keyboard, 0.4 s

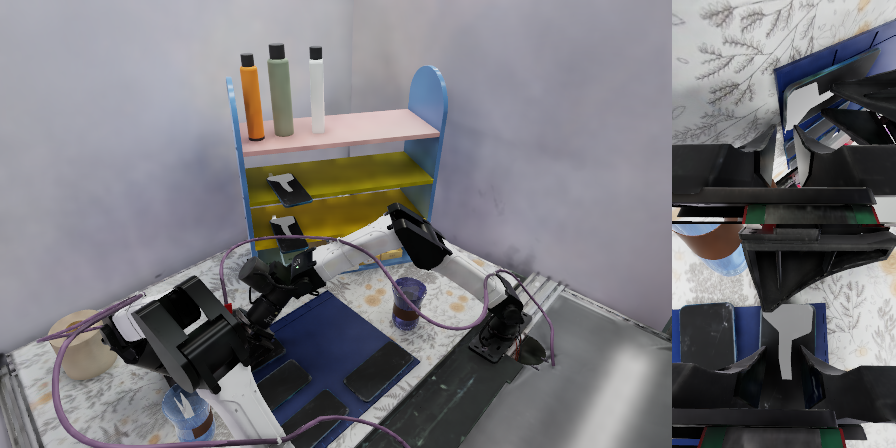R -209 719 575, -61 60 -51, -64 0 77, 39. L -255 731 523, 44 82 36, 64 -57 52, 21. Camera 750, 0 54 84, 100 0 0

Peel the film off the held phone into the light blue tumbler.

L> x1
